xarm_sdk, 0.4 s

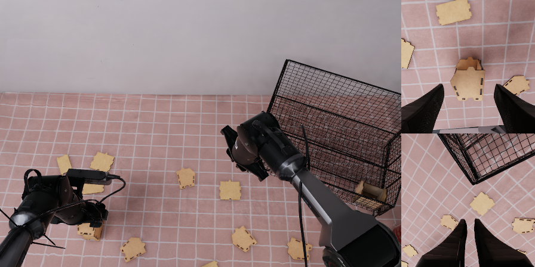R 363 -87 154, 15 9 -98, -77 -62 -17, 11. L 238 281 88, 0 -1 -100, -9 -100 1, 67. Camera 18 8 939, 47 0 -88, 0 -100 1
right.set_servo_cartesian([362.8, -87.5, 153.6, -170.1, -1.4, -51.6])
right.set_gripper_position(97)
left.set_servo_cartesian([237.6, 281.3, 87.7, 179.4, -0.2, -5.4])
left.set_gripper_position(573)

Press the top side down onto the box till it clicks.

right.set_servo_cartesian([362.8, -87.4, 153.6, -170.1, -1.4, -51.6])
right.set_gripper_position(96)
left.set_servo_cartesian([237.4, 283.1, 85.6, 180.3, 0.4, -5.8])
left.set_gripper_position(577)
